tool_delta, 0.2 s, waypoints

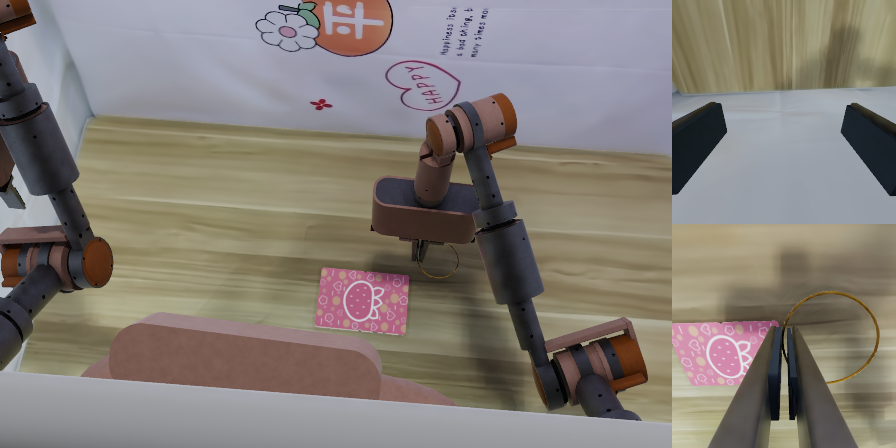R 121 1092 571, -1 100 0, 99 0 -13, 3. L -407 920 596, -2 100 -1, -12 -1 -99, 78. Camera 1170, 0 87 49, 100 0 0

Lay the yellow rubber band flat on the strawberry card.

R483469505500501500497 L498499499
